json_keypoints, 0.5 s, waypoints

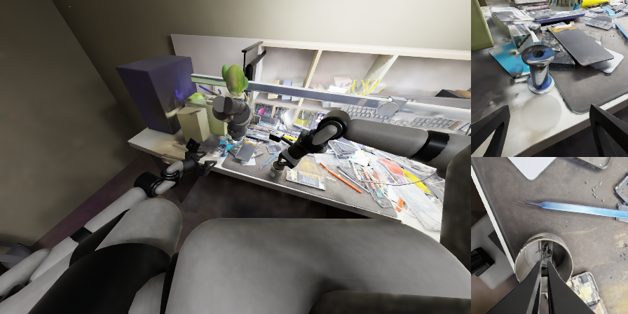R 424 -134 77, 24 29 -93, 76 -65 0, 6. L 465 168 56, 68 -66 -32, -70 -71 0, 73. Base. Camera 63 58 489, 69 -1 -72, 0 -100 2
{"right": {"points": [394.2, -168.4, 187.8, 413.9, -125.4, 76.8, 433.3, -142.1, 76.7]}, "left": {"points": [383.8, 247.7, 93.9, 432.4, 134.9, 55.7, 497.3, 201.1, 55.4]}, "base": [0.0, 0.0, 0.000]}

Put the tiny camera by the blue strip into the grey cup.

{"right": {"points": [393.7, -169.9, 171.6, 415.1, -128.4, 60.5, 431.1, -142.0, 60.5]}, "left": {"points": [384.1, 247.2, 94.7, 432.3, 134.6, 54.5, 498.3, 202.1, 55.3]}, "base": [-0.7, 0.3, 0.000]}
